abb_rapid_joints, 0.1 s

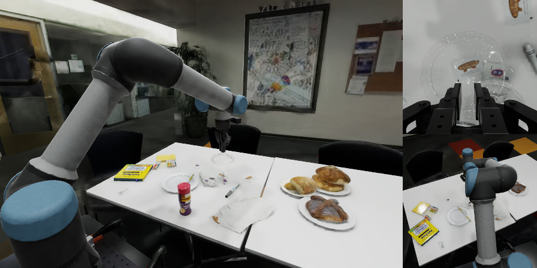R joints -190 -49 73 -114 -90 22, 744 -2 157, -1 0 -100, -54 -84 0, 14. Camera -94 -457 527, 78 55 -29, 56 -83 -3
MoveAbsJ [-190.4,-49.4,73.4,-113.6,-90.2,22.4], vmax, fine, tool0;
g_MoveTo 13.6;

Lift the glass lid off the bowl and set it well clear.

MoveAbsJ [-189.9,-35.7,49.5,-103.6,-90.2,22.9], vmax, fine, tool0;
g_MoveTo 0.0;
